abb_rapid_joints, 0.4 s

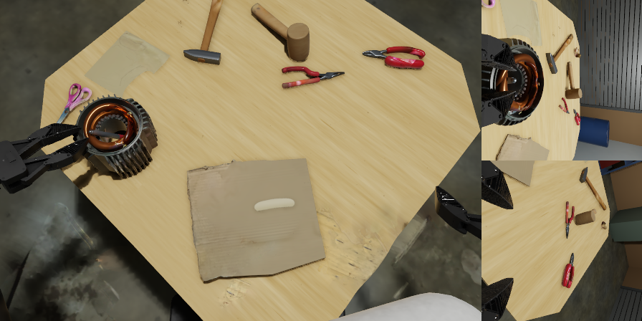R joints 18 -7 -27 -153 17 71 60, 378 -328 207, 78 24 -58, 28 -96 -1, 92. L joints -4 27 30 -79 5 6 -82, 473 394 145, 62 -72 -31, -76 -65 0, 28. Camera 172 57 845, 34 1 -94, 2 -100 0
T_ROB_R: MoveAbsJ [18.4,-7.5,-27.3,-153.5,16.9,70.6,59.6], vmax, fine, tool0;
T_ROB_R: g_MoveTo 92.4;
T_ROB_L: MoveAbsJ [-4.1,27.1,30.4,-78.9,4.7,5.6,-82.0], vmax, fine, tool0;
T_ROB_L: g_MoveTo 27.6;

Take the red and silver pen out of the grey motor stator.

T_ROB_L: MoveAbsJ [-4.7,26.6,29.5,-78.4,4.2,5.4,-81.4], vmax, fine, tool0;
T_ROB_L: g_MoveTo 27.8;
